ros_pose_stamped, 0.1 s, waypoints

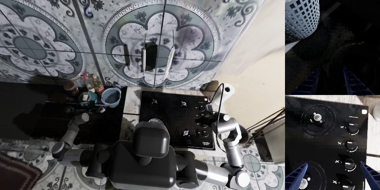R 357 -410 245, 57 9 -82, 17 -99 0, 103. L 395 350 12, 46 -48 -74, -72 -69 0, 49. Camera -98 5 1267, 51 3 -86, 8 -100 1
right_pose: {position: {x: 0.3571, y: -0.4102, z: 0.2453}, orientation: {x: -0.950, y: -0.079, z: -0.302, w: 0.024}}
right_gripper: {position: 0.1034}
left_pose: {position: {x: 0.3946, y: 0.3498, z: 0.0122}, orientation: {x: 0.858, y: -0.368, z: 0.329, w: 0.141}}
left_gripper: {position: 0.0490}

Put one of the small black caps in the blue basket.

right_pose: {position: {x: 0.3568, y: -0.4105, z: 0.2451}, orientation: {x: -0.950, y: -0.079, z: -0.301, w: 0.024}}
left_pose: {position: {x: 0.3946, y: 0.3490, z: 0.0221}, orientation: {x: 0.858, y: -0.370, z: 0.327, w: 0.143}}
left_gripper: {position: 0.0497}
